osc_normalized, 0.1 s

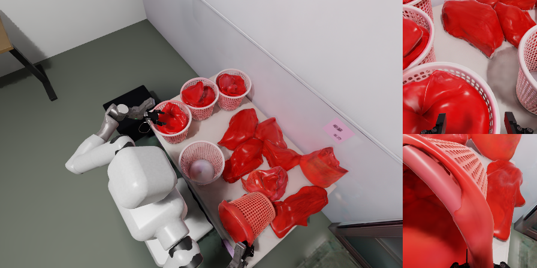R 283 -414 299, 89 12 -43, 29 -90 34, 9. L 259 445 525, 75 -30 -60, -39 -92 -3, 70. Camera 77 -215 1576, 26 37 -89, 81 -58 0

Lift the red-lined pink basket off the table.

[0.000, 0.000, 0.000, 0.000, 0.000, 0.000, 1.00, 0.000, 0.000, 0.000, 0.000, 0.000, 0.000, -1.00]
